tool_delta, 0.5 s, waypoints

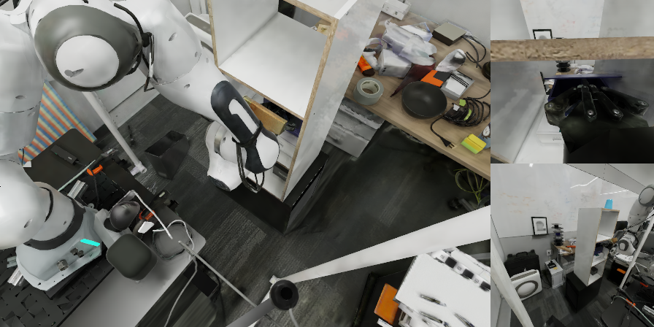R 129 756 584, 58 10 81, 81 2 -58, 1. Camera 877, 0 89 45, 100 0 0

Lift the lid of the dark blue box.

R524498506499525497499
